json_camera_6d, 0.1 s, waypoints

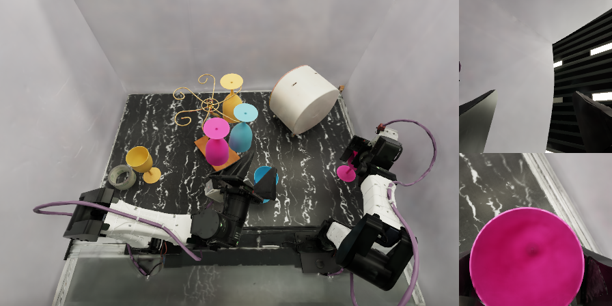R 491 20 823, 40 -31 86, 87 41 -26, 88. L 74 28 534, 30 -88 37, -67 -47 -57, 88. Camera 852, -3 -51 -86
{"right": {"position": [0.491, 0.020, 0.823], "rotation": [0.270, -0.857, -0.439, 0.874, 0.410, -0.261], "gripper": 0.088}, "left": {"position": [0.074, 0.028, 0.534], "rotation": [-0.679, 0.072, 0.731, -0.668, -0.473, -0.574], "gripper": 0.088}}

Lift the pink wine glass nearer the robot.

{"right": {"position": [0.490, 0.024, 0.831], "rotation": [0.276, -0.860, -0.430, 0.871, 0.413, -0.267], "gripper": 0.088}, "left": {"position": [0.074, 0.027, 0.534], "rotation": [-0.681, 0.057, 0.730, -0.661, -0.476, -0.580], "gripper": 0.088}}
